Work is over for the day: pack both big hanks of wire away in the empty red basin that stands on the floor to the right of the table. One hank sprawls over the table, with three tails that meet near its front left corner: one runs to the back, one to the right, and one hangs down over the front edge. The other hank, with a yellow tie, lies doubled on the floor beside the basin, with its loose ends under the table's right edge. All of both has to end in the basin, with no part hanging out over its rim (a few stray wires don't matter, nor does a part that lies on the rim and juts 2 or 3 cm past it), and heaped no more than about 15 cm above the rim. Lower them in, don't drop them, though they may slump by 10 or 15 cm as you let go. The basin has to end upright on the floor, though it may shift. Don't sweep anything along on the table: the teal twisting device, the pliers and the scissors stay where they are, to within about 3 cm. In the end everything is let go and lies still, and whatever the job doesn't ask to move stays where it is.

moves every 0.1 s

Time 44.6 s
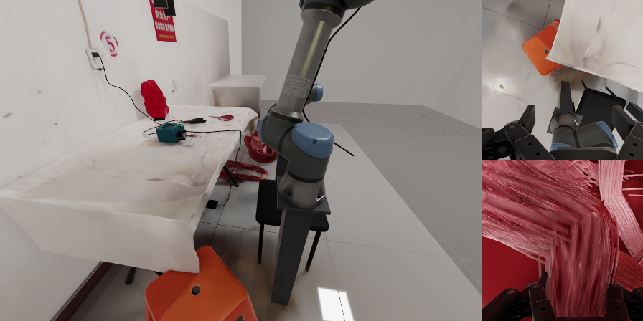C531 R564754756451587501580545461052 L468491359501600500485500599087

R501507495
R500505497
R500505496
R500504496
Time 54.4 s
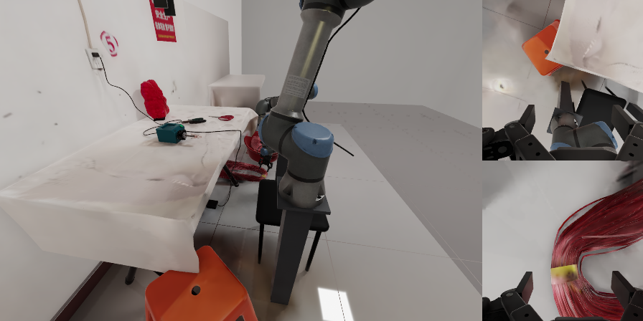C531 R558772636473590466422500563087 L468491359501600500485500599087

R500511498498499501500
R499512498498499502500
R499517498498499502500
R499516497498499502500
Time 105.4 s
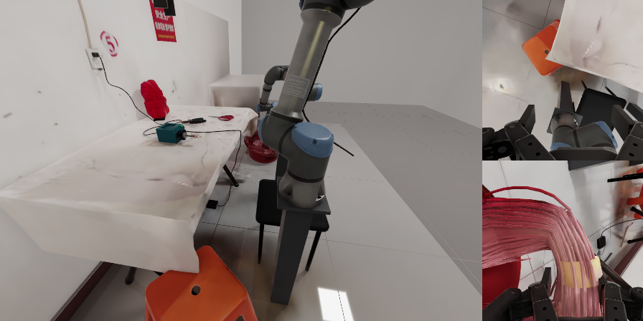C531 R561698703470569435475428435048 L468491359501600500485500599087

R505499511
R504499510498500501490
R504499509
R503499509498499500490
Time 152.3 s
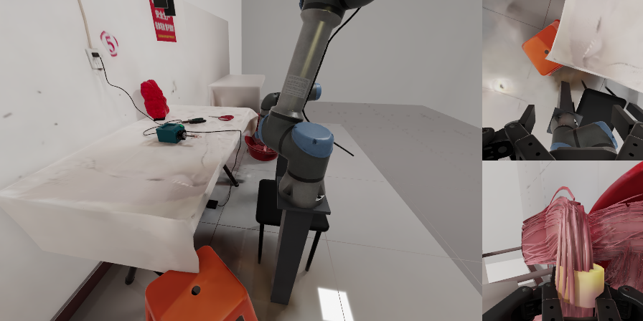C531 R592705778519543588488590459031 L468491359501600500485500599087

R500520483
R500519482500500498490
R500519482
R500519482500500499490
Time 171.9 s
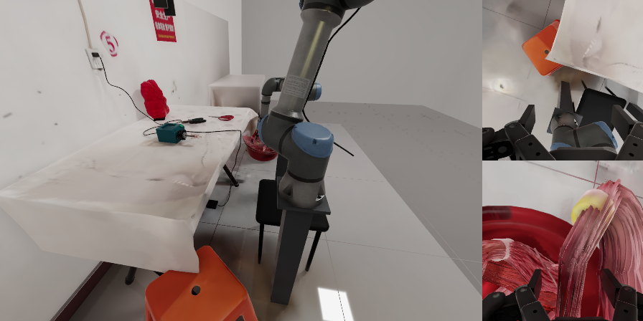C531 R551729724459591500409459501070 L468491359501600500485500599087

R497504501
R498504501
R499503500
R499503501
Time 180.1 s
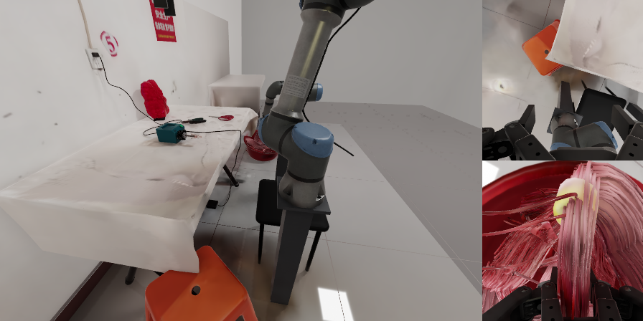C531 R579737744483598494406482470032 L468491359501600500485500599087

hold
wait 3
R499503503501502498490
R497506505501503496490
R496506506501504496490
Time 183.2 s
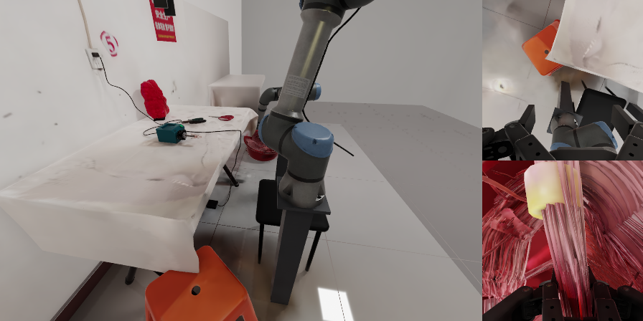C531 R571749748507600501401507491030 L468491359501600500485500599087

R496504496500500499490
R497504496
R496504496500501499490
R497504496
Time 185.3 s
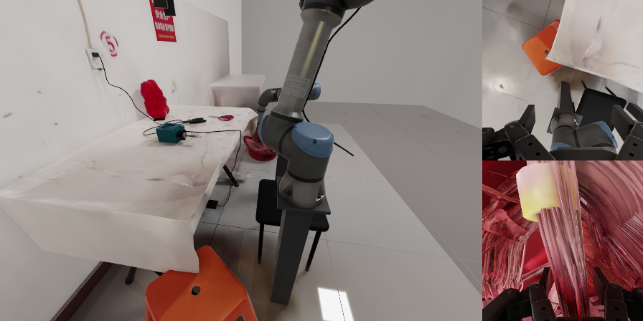C531 R569751747510600501401510492057 L468491359501600500485500599087

R500501497499500500511
hold
hold
hold
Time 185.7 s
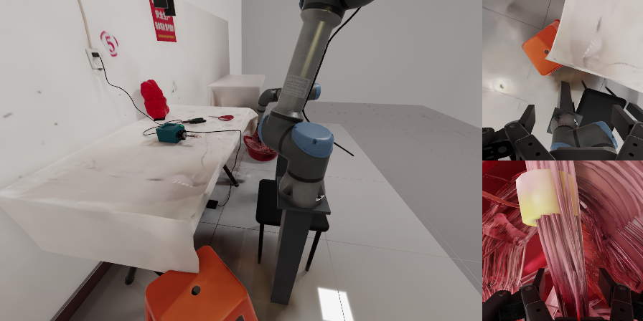C531 R570752746510600500401510492063 L468491359501600500485500599087

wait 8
R500491500
R500481501
R500467502
R500462502
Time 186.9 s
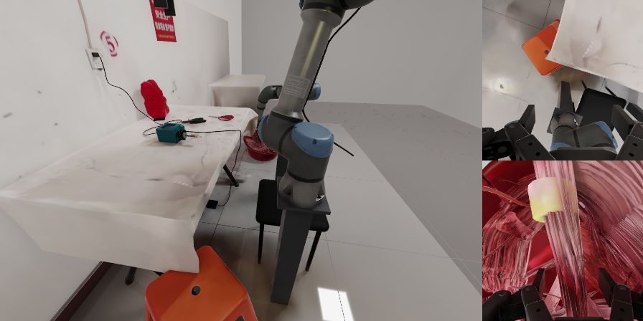C531 R569744747510600500401510492063 L468491359501600500485500599087

R501458501501500500505
R501458502501500500505
R501458502500500500506
R501458503
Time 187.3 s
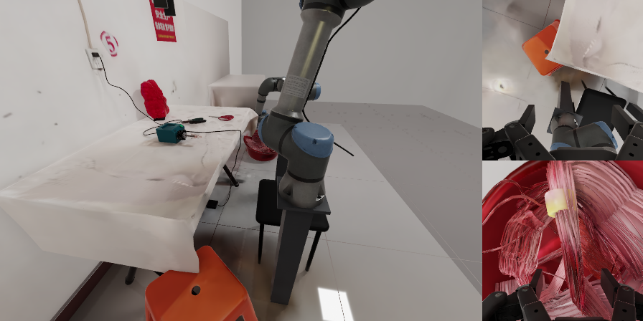C531 R569729747510600501401510492068 L468491359501600500485500599087

R501457504500499500500
R501455505
R500449509500497501500
R500444511499496502500
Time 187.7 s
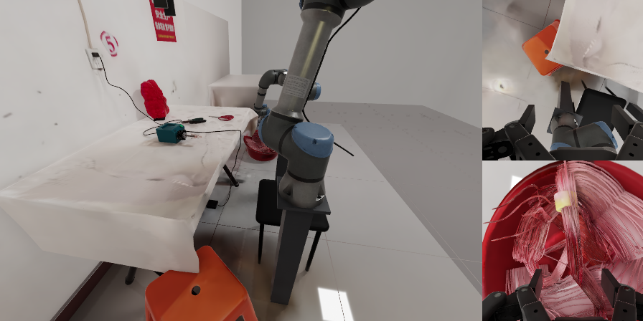C531 R569712749509600501401509490068 L468491359501600500485500599087

R500440513499494502506
R500439513500495502506
R500439513500495502508
R499439514500495502500
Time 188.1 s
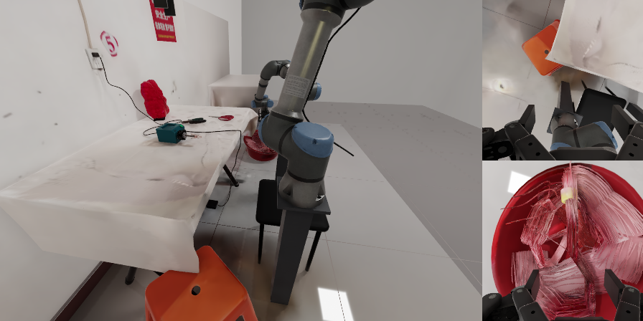C531 R569690754506600501402506484075 L468491359501600500485500599087

R500440513499494502505
R500439513499494501500
R500439513499495502500
R499439513500495502500
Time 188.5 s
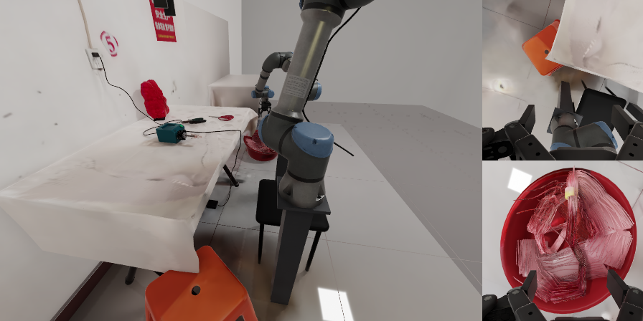C531 R569668758504600500403504477079 L468491359501600500485500599087

R499440514500495502500
R499439514500495501500
R500440514500495501506
R500440514500495502506
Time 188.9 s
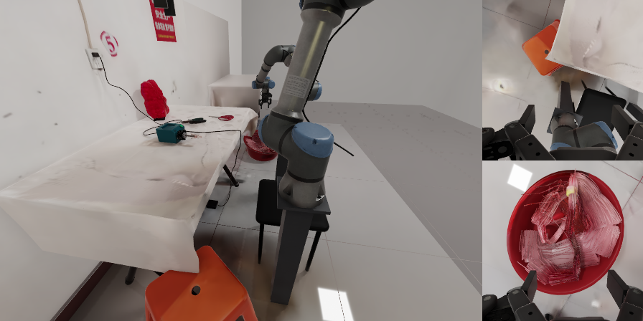C531 R568647763502600500405502470082 L468491359501600500485500599087

R500448513500495502507
R499455511500496502500
R500468507
R500475506500498501500
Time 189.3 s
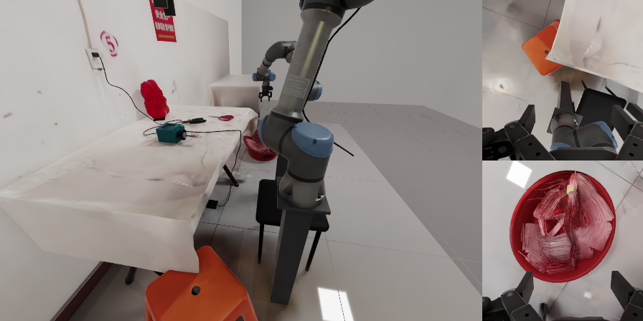C531 R568633766500600500406500466086 L468491359501600500485500599087

R501488504
R500494502
hold
hold
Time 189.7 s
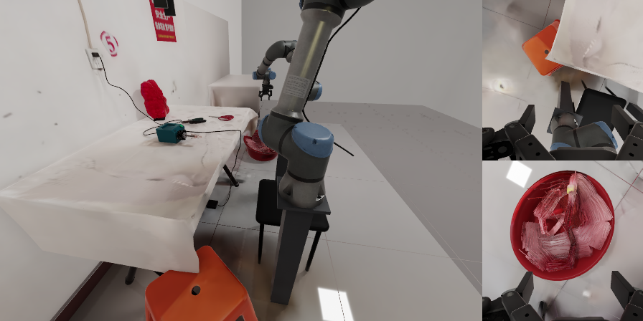C531 R568630767500600500406500465086 L468491359501600500485500599087

hold
hold
hold
hold
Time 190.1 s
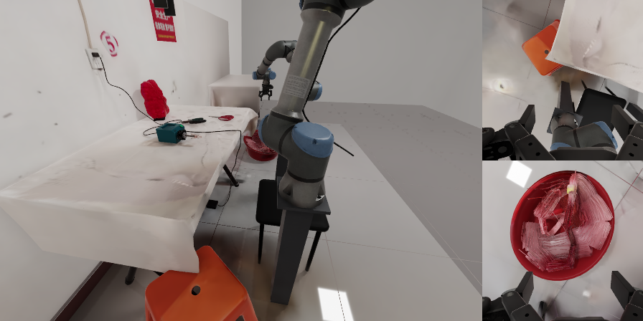C531 R568629767500600500406500465086 L468491359501600500485500599087

hold
hold
hold
hold
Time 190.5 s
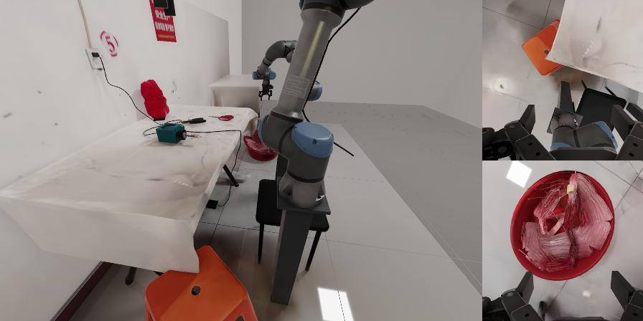C531 R568629767500600500406500465086 L468491359501600500485500599087

hold
hold
hold
hold
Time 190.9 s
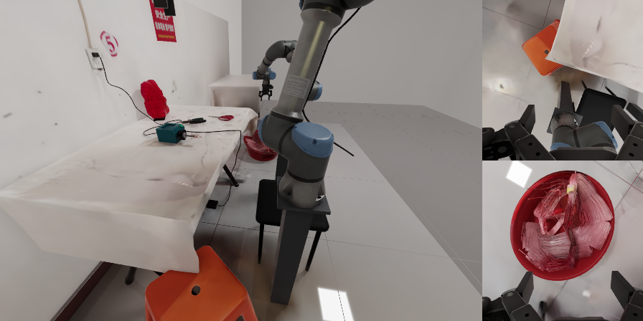C531 R568629767500600500406500465086 L468491359501600500485500599087

done
